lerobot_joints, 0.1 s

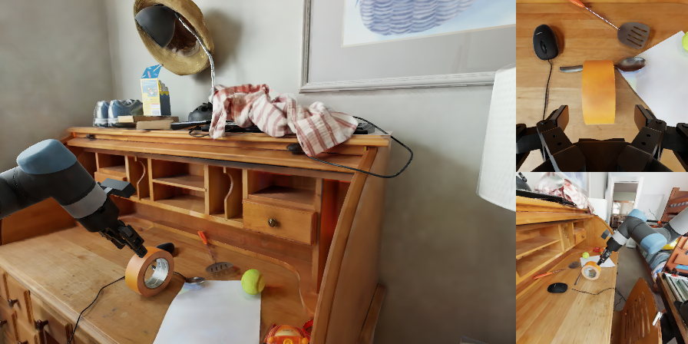R joints -229 -86 141 -167 -67 -44, 460 -171 146, 53 0 -85, 0 -100 0, 76. Camera 96 -761 453, 83 52 -19, 53 -85 0
{"j1.pos": -228.5, "j2.pos": -86.3, "j3.pos": 140.8, "j4.pos": -166.9, "j5.pos": -66.6, "j6.pos": -43.9, "grip.pos": 89}

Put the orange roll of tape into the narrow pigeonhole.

{"j1.pos": -226.9, "j2.pos": -80.9, "j3.pos": 140.4, "j4.pos": -172.2, "j5.pos": -67.0, "j6.pos": -42.8, "grip.pos": 89}
